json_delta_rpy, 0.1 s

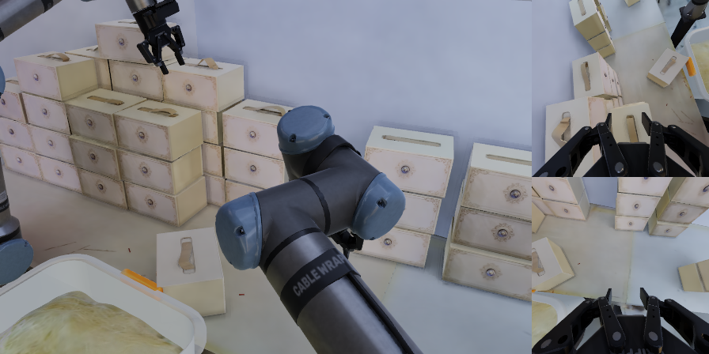R 285 -387 326, 40 2 -92, 26 -96 9, 59. L 565 274 506, 19 -31 -93, -97 6 -22, 61. Camera -316 -666 831, 72 51 -47, 58 -82 0

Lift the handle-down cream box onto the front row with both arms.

{"right": {"position": {"x": -8.2, "y": 21.5, "z": -13.0}, "rotation": {"roll": -0.7, "pitch": 0.6, "yaw": 2.2}, "grip": 0.52}, "left": {"position": {"x": -17.2, "y": -10.2, "z": -18.9}, "rotation": {"roll": 0.1, "pitch": 0.2, "yaw": -2.8}, "grip": 0.74}}
